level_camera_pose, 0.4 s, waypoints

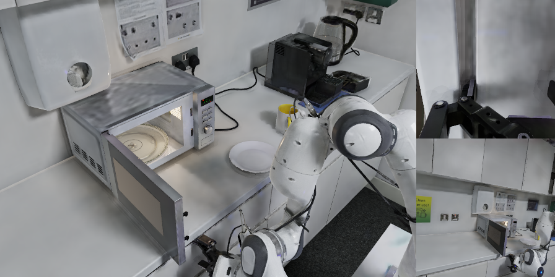R -39 976 756, -66 35 66, 25 94 -24, 87. Camera 879, 0 58 81, 100 0 0
R490744439434535566525594476087

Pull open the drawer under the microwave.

R497746434445562556544578456087
